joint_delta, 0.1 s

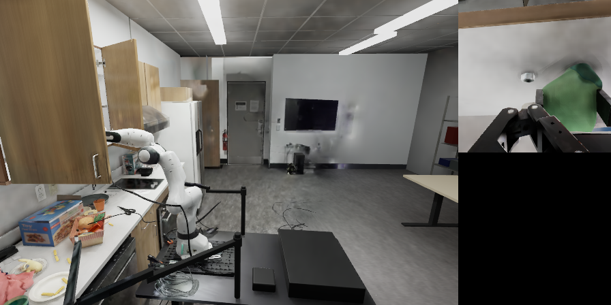R joints -24 25 22 -60 -6 129 -4, 821 -113 556, 72 -1 -70, 2 100 1, 58. Camera -377 1211 887, 9 -97 -23, -100 -10 0

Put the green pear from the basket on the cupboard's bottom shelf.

R498493500489502504501523
